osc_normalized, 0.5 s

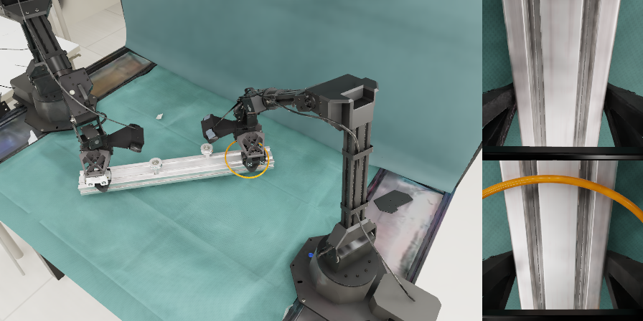R 157 -123 39, 1 0 -100, 68 73 1, 60. L -119 139 40, -1 2 -100, -68 -74 -1, 60. Camera -460 -528 815, 56 39 -73, 58 -81 1

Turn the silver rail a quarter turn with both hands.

[0.201, 0.338, -0.001, -0.009, -0.004, 0.567, 0.42, -0.211, -0.360, -0.002, 0.013, -0.012, 0.578, 0.40]
